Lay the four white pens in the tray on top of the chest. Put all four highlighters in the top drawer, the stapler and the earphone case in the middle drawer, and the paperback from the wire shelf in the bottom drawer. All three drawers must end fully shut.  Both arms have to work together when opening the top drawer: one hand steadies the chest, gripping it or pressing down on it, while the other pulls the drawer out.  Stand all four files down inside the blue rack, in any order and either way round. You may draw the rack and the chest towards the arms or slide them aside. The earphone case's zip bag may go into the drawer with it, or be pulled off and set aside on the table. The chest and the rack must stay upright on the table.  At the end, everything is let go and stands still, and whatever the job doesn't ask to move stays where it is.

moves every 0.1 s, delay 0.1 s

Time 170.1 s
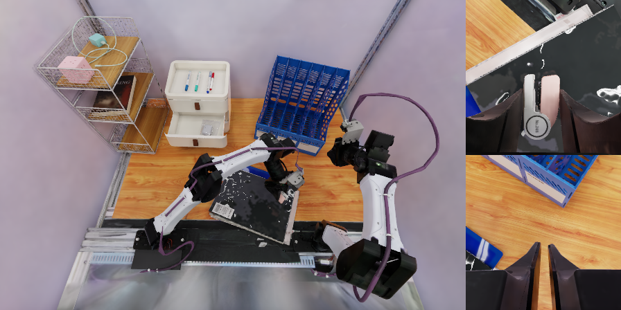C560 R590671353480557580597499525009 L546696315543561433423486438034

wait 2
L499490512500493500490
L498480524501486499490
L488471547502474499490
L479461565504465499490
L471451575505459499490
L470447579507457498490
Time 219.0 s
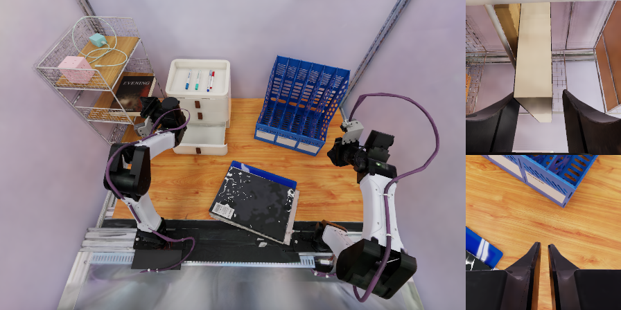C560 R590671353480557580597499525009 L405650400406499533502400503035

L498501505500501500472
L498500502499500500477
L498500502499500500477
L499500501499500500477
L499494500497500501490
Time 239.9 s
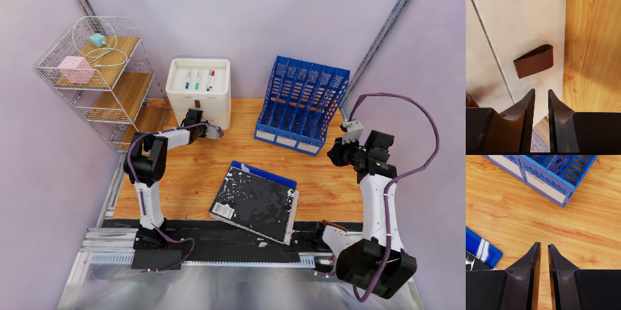C560 R590671353480557580597499525009 L449706410509572569489570429011

L499434479
L500423487
L503420496
L504422500502502499500
L504443506502502499500
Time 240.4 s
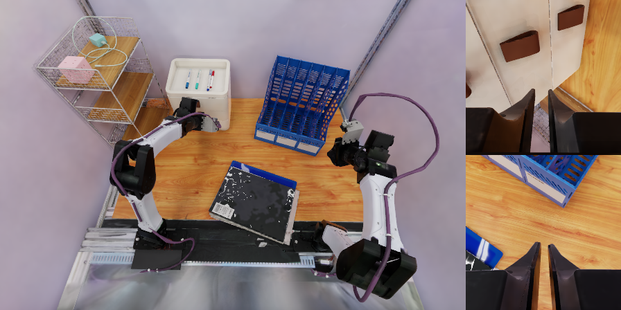C560 R590671353480557580597499525009 L449679410509570571489572431011

L504463510502502499500
L504482510
L504495511500502499500
L504505511
L504508511
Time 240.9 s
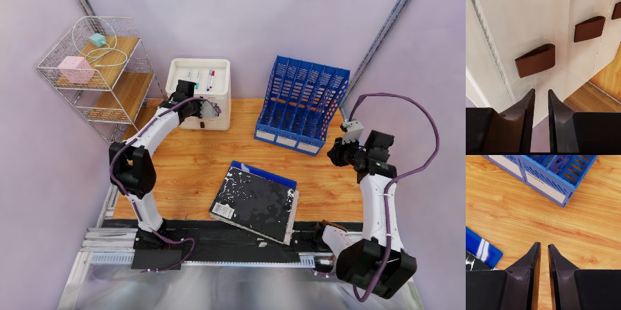C560 R590671353480557580597499525009 L450668414510567574490574434011

L503504509
L502500506
L502498505502502499500
L502498506503502499500
L502498505503502499500
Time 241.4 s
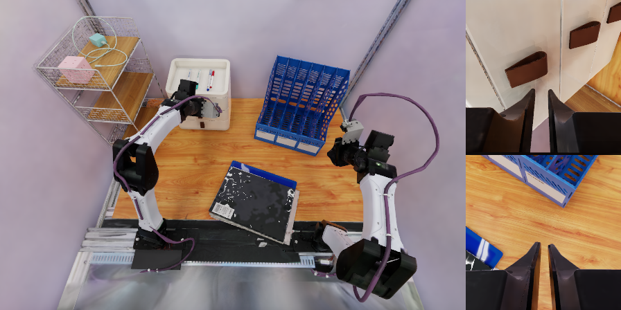C560 R590671353480557580597499525009 L450670415509569572490572432011

L502498505503502499500
L502498505503502499500
L502498505503502499500
L502498505503502499500
L502498505
L502498504
L502498504
L502498503
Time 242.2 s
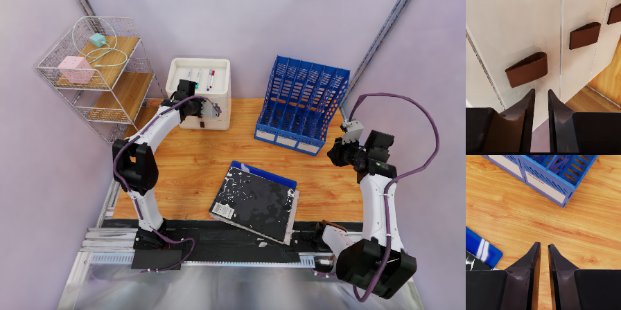C560 R590671353480557580597499525009 L450670415511568572489573433011

L501498502
L501498501
L501498501
L501498501
L501498501
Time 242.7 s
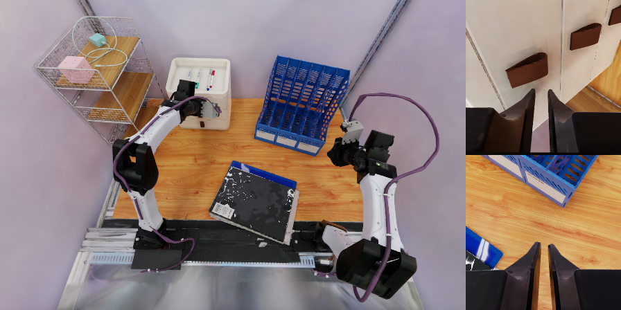C560 R590671353480557580597499525009 L450670416511568573489574433011

L501498501
L501498501
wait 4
L501498488499502500500
L500497475498503500500
L504497450496506501540
L507496426493507501540
L513494410492507502540
L522495406491508502521
L524506405489507503517
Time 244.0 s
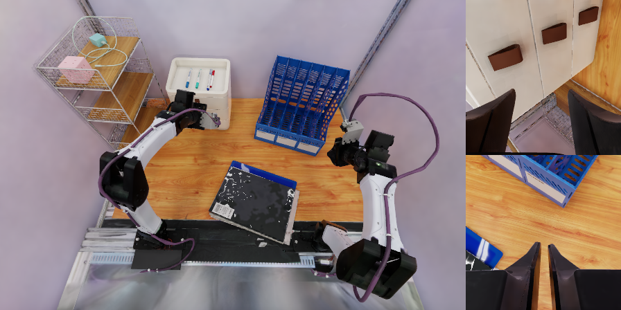C560 R590671353480557580597499525009 L456666397520566573483576437063

L519519404485506505507
L512527403482503506500
L508528402482501507500
L505526403483500508500
L503526404484499509500
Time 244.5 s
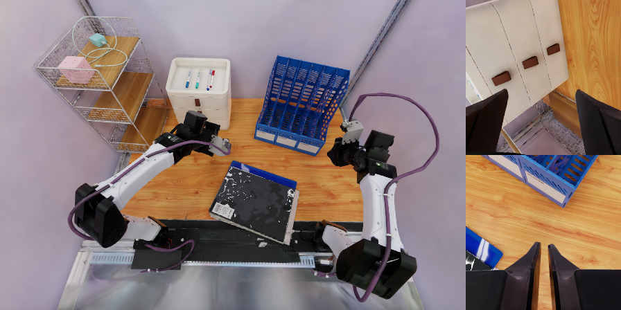C560 R590671353480557580597499525009 L471665371532568566474573437069

R493508510498496497500 L501528407484498509500
R485515521496491495500 L499532411485497510500
R466526524492483492491 L500537415484493512500
R454529523490477489491 L500540420484489514500
R446524516492476487500 L503544427484486515500
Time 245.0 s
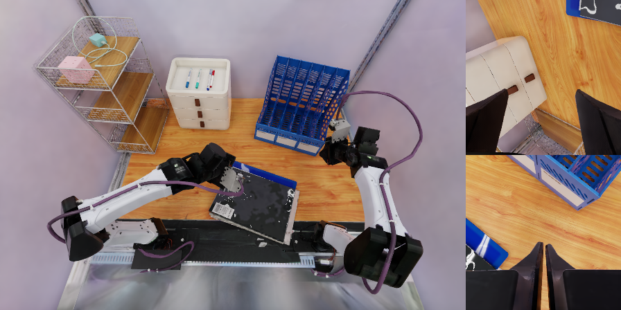C560 R582678356472564571593501536002 L487669339541573554466567434069

R443516513495476487500 L505546434486484517500
R443517508495478488500 L507541440488483517500
R443520507493478489500 L510533443491484515500
R442522506493478489500 L510529445492485515500
R441522506493477489500 L509528446493485515500
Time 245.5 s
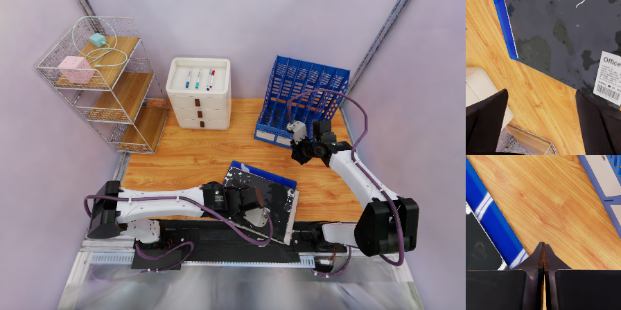C560 R557689358458576550575497566000 L504685312532586540461551423069

R445526505493476489500 L513528448493487514500
R449530506493475488500 L516529449494488514500
R469539506492478489500 L504535463497491514500
R486546505492481490500 L490541476499493515500
R500533502494488493500 L475530491502494514500
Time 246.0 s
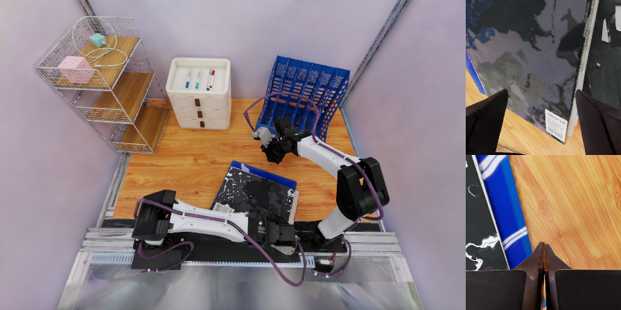C560 R536702361456585527551499586000 L521698292525591532463540416069

R502516501498492496500 L473515500503494511500
R501499503501495500500 L471505503503495510500
R500493504502497501500 L470502503504496511500
R500493504 L468502503504496512500
R499493503 L468502504504496512500
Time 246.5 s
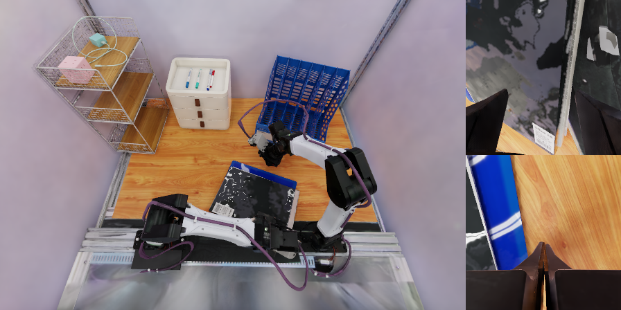C560 R536710360459589520543500590000 L523703289524592531465538414069

R499494502 L468502504504497512500
R499495500 L470501506504498512500
R500497499 L475498506504499510500
R501498498 L481496505503499508500
R500498499 L486496503502500506500
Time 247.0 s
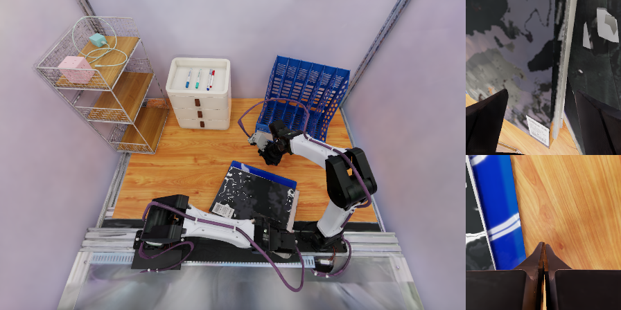C560 R536709361457588520542500591000 L518705290517593534465538414069

R500498500 L490496502501500504500
R500498500 L495497500
R500498500 L498497500
R500498500 L501497500
L502497499
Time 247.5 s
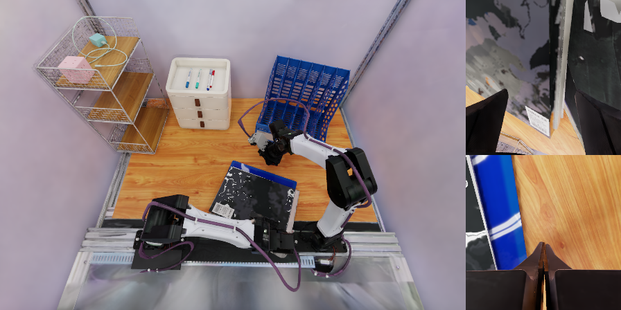C560 R536708361457588520542500591000 L514704291512593535463537415069

L503497499
L502498499
L502499500
hold
hold
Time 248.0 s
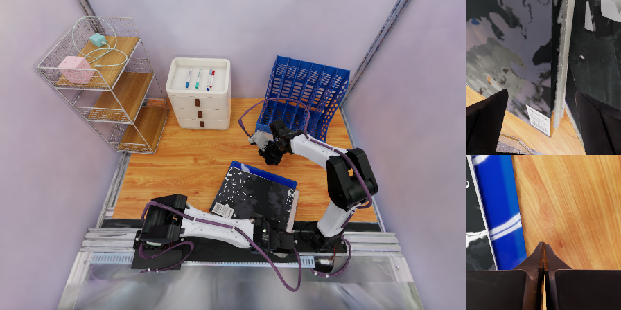C560 R536708361457588521542499591000 L514704291513593535463537415069

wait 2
R499511502501500500500 L504510498500501499500
R497521504502500500500 L507520497500501498500
R498526503 L504524497500501499500
R501532499 L500527498500501501500
R503535495497501498500 L500522499
R504535493495501498500 L501518499
R503529494496501498500 L506514503505500499490
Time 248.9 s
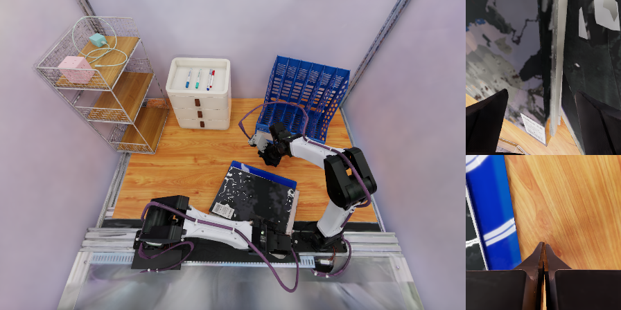C560 R535712362456587523542497591000 L514707290514593535463538415069

R503523494496501498500 L509513506510500496490
R503518494497501498500 L509512509514499495484
R503516495497501498500 L508512509516499494491
R503516495497501498500 L508510510519498492486
R503516495497501498500 L507510511521497491491
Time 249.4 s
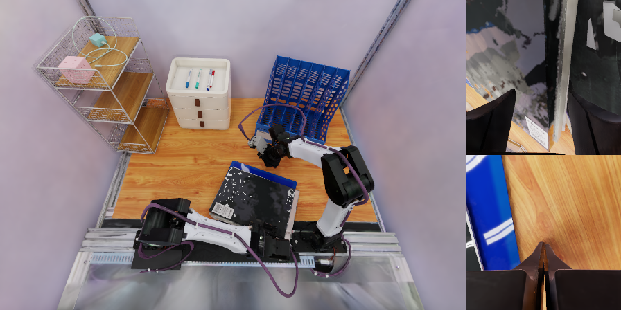C560 R535715362456587522542498591000 L516708291521586546465551421050

R503515495497501498500 L507509511523497490488
R503511495 L507508513524497489494
R503511495497501498500 L508507514525496488492
R503511494497500498500 L507506515526496488495
R504511494497500498500 L507505514526496488494
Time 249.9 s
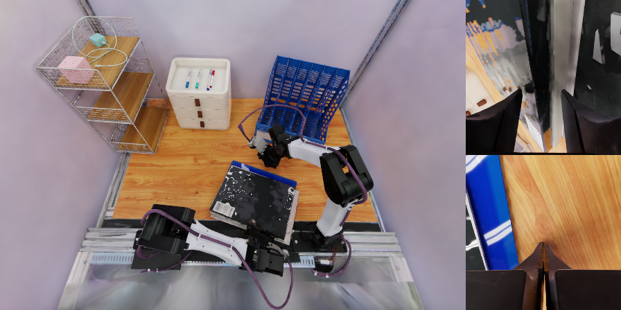C560 R535716362456587523543498590000 L517709292530571564470571436036

R504511494497500498500 L506505513526496488500
R504511494497500498500 L505504512525496487495
R504511494497500498500 L505504511525496487500
R503511494497500498500 L501505510525496489500
R504511494497500498500 L498507510525496492500
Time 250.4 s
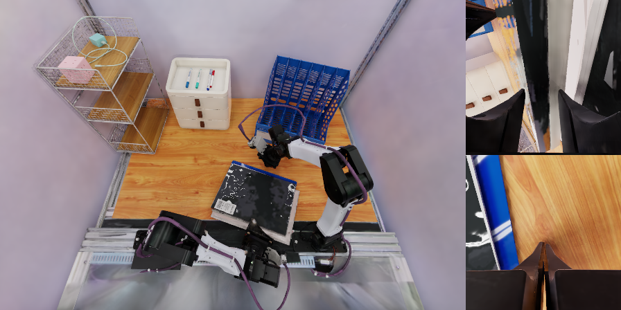C560 R535716362456587523543498590000 L518709294536549579480587455032

R504511494497500498500 L494501507520497496500
R504511494497500498500 L491495504515498500500
R504511494497500498500 L493487503510498501504
R504511494497500498500 L496481503509499501500
R504511494497500498500 L499481504507499499500
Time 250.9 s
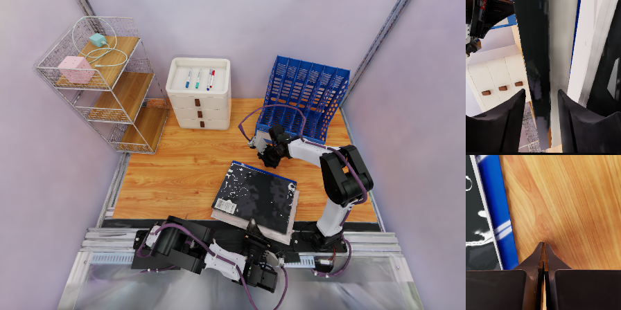C560 R535716362456587523543498590000 L517708295537534586484594470033

R504511494497500498500 L502481505505499498500
R504511494497500498500 L502484505504499498500
R504511493497500498500 L501488505504499499500
R504511494497500498500 L501490505504499499500
R504511494497500498500 L501490504504499498500
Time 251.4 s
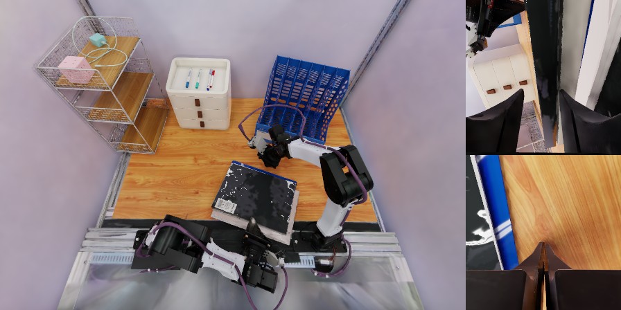C560 R535716362456587523543498590000 L518706295538533587484594471035

R504511494497500498500 L501490504504498498500
R504511493497500498500 L500490504504498498500
R504511493497500498500 L500490504504498498500
R504511493497500498500 L500490503504499498500
R504511493497500498500 L500491503504499498500
R504511493497500498500 L500493503503499499500
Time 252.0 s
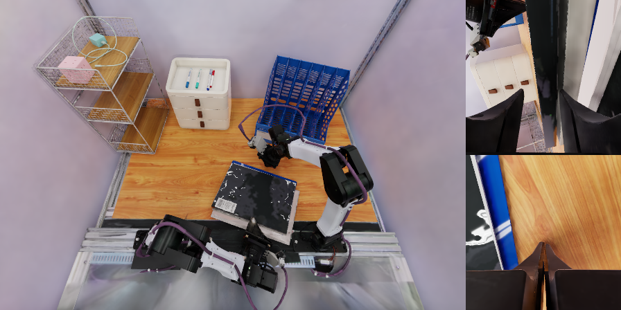C560 R535716362456587523543498590000 L518704295538532587484595472035

R504511493497500498500 L500497502
R504511493496500498500
R504511493496500498500
R504511493496500498500
R504511493496500498500
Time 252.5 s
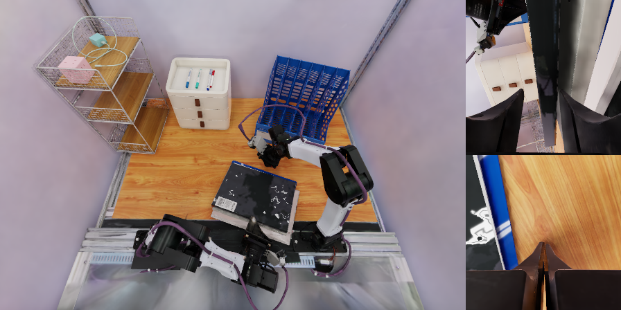C560 R535716362456587523543498590000 L518703296538529588486596474035

R504511493496500498500 L500502500
R504511493496500498500
R504511493496500498500 L500502500
R504511493496500498500
R504511493496500498500
R504511493496500498500
R504511493496500498500 L511499509501501497500
R504511493496500498500 L521497518501502494500
R504511493496500498500 L521498527502502494500
R504511493496500498500 L518499531503502496500
R504511493496500498500 L515501527502503498500
R504511493496500498500 L516503522500504499500
